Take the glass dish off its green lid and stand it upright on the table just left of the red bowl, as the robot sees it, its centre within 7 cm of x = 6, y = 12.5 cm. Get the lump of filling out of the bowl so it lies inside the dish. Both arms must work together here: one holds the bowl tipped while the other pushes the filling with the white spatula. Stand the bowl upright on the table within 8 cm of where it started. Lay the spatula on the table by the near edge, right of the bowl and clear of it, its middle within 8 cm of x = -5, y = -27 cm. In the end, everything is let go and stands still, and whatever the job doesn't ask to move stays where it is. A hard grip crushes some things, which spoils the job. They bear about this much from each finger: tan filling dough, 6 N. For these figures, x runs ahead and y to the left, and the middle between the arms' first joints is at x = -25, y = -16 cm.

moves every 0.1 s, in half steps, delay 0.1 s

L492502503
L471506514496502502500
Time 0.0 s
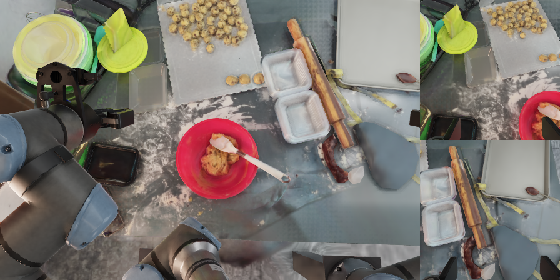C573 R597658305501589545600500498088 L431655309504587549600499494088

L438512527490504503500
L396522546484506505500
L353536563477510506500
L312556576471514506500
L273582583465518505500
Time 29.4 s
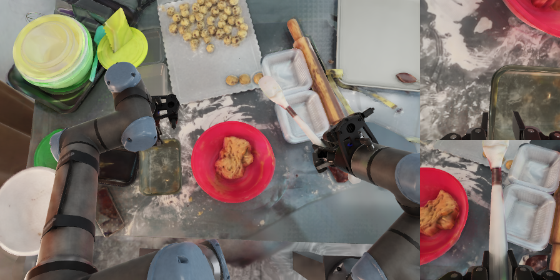C573 R550699301472586542584500555022 L439734316504599484519484403030

L548486470502426494500
L553484468500418494500
L557484466499412492500
L559482464497408492500
L561482464495406490500
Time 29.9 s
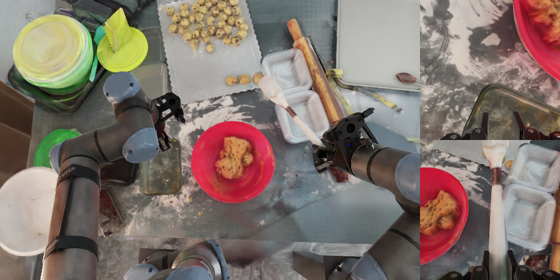C573 R550699301472586542583500555022 L447732311513598488556483419030

L561482464493406489500
L561484464493408489500
L559484466491410489500
L555486468489416489500
L550486470489422489500
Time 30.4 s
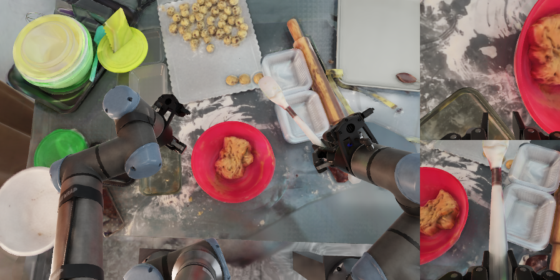C573 R550700301472586542583500555022 L456729306523597493586476455030

L546488473489430489500
L540490477491440489500
L531492482493452491500
L523494488494466494500
L515494493496478496500
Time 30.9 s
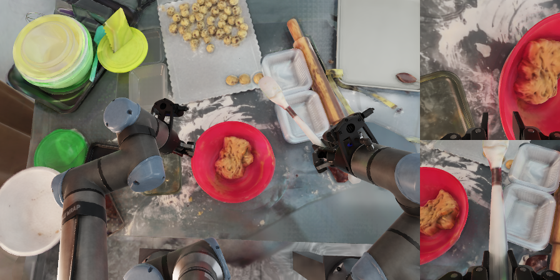C573 R550700301472586542583500555022 L462728302530595496594470485030

L508496497498488498500
L504498498498494500500
hold
hold
hold
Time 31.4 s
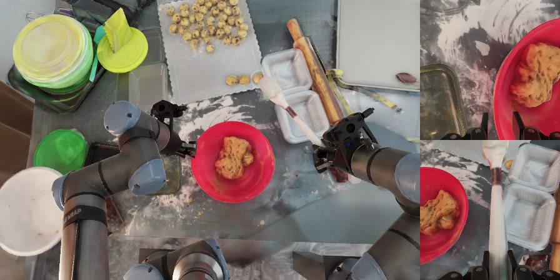C573 R550700301472586542583500555022 L463728302531595497595469491030

hold
hold
hold
L502510500500500500512
L506522498500500500512
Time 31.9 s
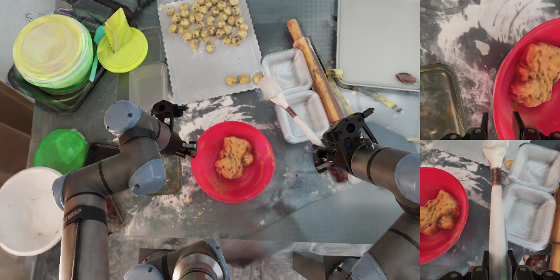C573 R550700301472586542583500555022 L463728302530595496595469491030

L510532499500500498512
L514542497500500498512
L516546497
L518548495
L518548495
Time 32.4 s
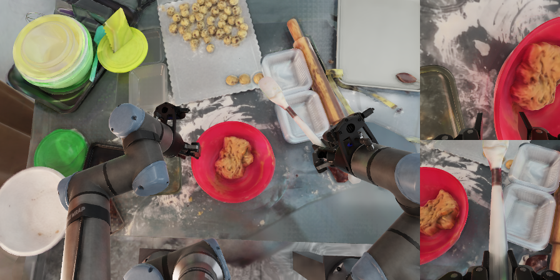C573 R550700301472586542583500555022 L465733302531595497595469491042

L518550495
L514540497
L514540497
L514540497
L512534497
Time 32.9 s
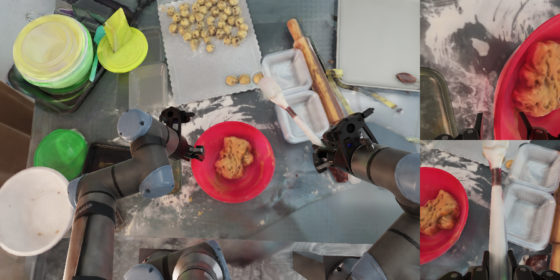C573 R550700301472586542583500555022 L467739302531595497595469491042

L510526497500500500460
L506518498500500500460
L504510498500500500460
L502506498
L502504498500500500470
